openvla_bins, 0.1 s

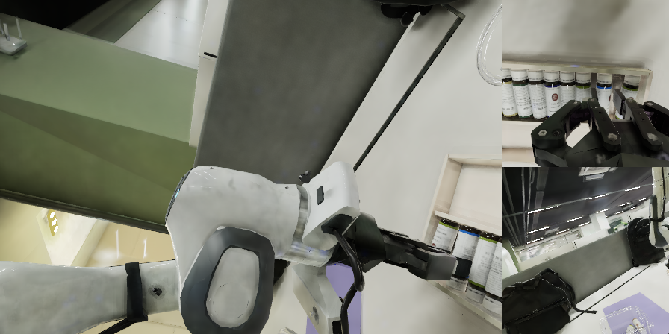R 248 118 383, 96 26 13, -12 -5 99, 26. Camera 350, -96 -25 -13

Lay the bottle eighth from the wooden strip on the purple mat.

128 128 128 128 128 128 77
